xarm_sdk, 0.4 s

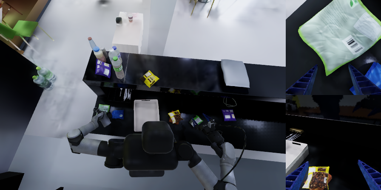R 237 -424 302, 90 35 -28, 35 -94 -3, 103. L 293 429 22, 27 26 -93, 69 -72 0, 69. Camera 54 54 1281, 36 -2 -93, -1 -100 1
right.set_servo_cartesian([237.3, -424.3, 301.8, -174.2, -73.7, 15.1])
right.set_gripper_position(850)
left.set_servo_cartesian([293.5, 429.3, 22.2, -179.8, -22.0, 43.9])
left.set_gripper_position(567)

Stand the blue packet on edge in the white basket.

left.set_servo_cartesian([282.2, 417.7, 50.4, -179.9, -21.9, 43.9])
left.set_gripper_position(603)
